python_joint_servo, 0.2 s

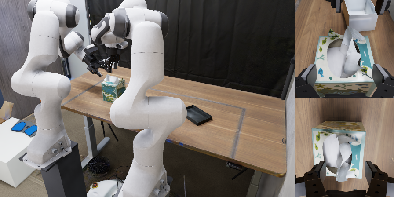R joints 27 27 19 -94 -8 127 91, 511 237 226, 7 11 -99, -100 -3 -8, 52. L joints 12 26 17 -110 -53 94 98, 534 321 172, -1 -82 -57, -100 1 1, 74. Camera -606 -544 764, 79 38 -48, 44 -90 0
right.servo_j([0.472, 0.471, 0.333, -1.639, -0.147, 2.212, 1.591])
right.gripper.move(0.052)
left.servo_j([0.207, 0.460, 0.295, -1.912, -0.923, 1.632, 1.719])
left.gripper.move(0.074)

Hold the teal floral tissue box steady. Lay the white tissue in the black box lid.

right.servo_j([0.488, 0.539, 0.326, -1.542, -0.144, 2.152, 1.611])
